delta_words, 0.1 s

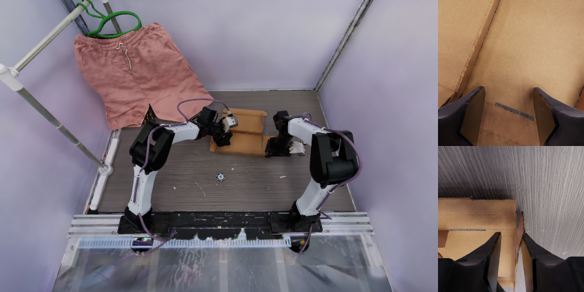R 223 824 426, 0 100 -1, -12 -1 -99, 21. L 32 835 521, 76 61 21, 26 0 -97, 55. Camera 855, -1 87 49, 100 1 0

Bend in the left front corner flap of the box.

R right 7 down 3 near 5 tipaway 0 close 2 L right 5 down 11 near 17 tipnear 1 cw 2 tipleft 1 close 1
